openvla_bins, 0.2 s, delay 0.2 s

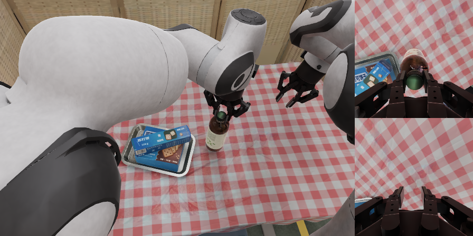R 371 -62 848, -31 64 71, 83 54 -13, 31. L 137 -12 746, 0 57 82, 87 41 -28, 27. Camera 837, 1 -58 -81

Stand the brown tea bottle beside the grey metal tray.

128 128 128 128 128 128 94 128 131 132 128 128 128 1
